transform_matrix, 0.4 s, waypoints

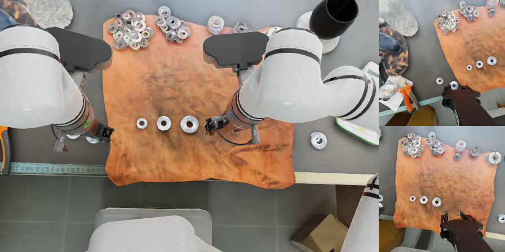R 278 -139 60, 0 1 -100, 13 -99 -1, 47. L 266 117 58, -1 0 -100, -27 -96 0, 30. Camera 150 -1 698, 20 -10 -97, -2 -99 10
right matrix: 0.991 0.134 -0.001 0.278 0.134 -0.991 0.008 -0.139 0.000 -0.008 -1.000 0.060; gripper: 0.047
left matrix: 0.962 -0.273 -0.006 0.266 -0.273 -0.962 0.003 0.117 -0.007 -0.002 -1.000 0.058; gripper: 0.030

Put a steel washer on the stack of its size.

right matrix: 0.989 0.148 0.002 0.251 0.148 -0.989 0.006 -0.296 0.003 -0.006 -1.000 0.054
left matrix: 0.978 -0.210 -0.006 0.274 -0.210 -0.978 0.005 0.027 -0.007 -0.003 -1.000 0.056; gripper: 0.023
